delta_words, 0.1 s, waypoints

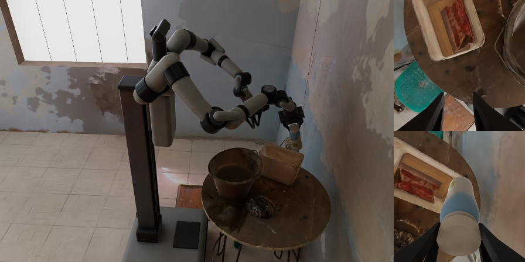R 436 840 1254, 32 93 17, 95 -31 -6, 39. L 289 914 1386, 30 88 -37, -77 0 -64, 30. Base. Camera 1150, 0 56 83, 100 0 0

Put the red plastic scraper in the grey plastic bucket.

R right 7 down 2 away 4 tipnear 4 ccw 3 tipleft 5 close 10 L right 0 tipaway 0 close 1 B500500500
